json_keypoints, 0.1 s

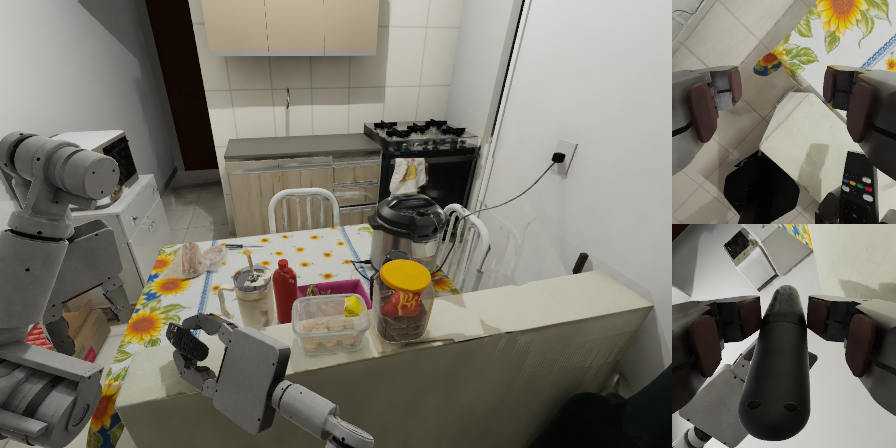R 568 342 87, 54 83 -14, -59 26 -77, 46. L 569 543 106, 15 23 -96, 82 -58 -1, 101. Base. Camera 52 0 669, 88 0 -48, 0 -100 0
{"right": {"points": [502.9, 242.4, 103.2, 587.1, 333.6, 112.1, 548.5, 350.5, 61.6]}, "left": {"points": [551.7, 515.4, 221.4, 618.8, 507.9, 105.2, 519.7, 577.7, 106.6]}, "base": [0.0, 0.0, 0.000]}

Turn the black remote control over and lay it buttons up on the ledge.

{"right": {"points": [507.1, 235.2, 97.3, 596.8, 321.4, 97.9, 547.6, 348.2, 64.7]}, "left": {"points": [551.6, 515.6, 221.2, 618.7, 508.1, 105.0, 519.7, 577.9, 106.4]}}
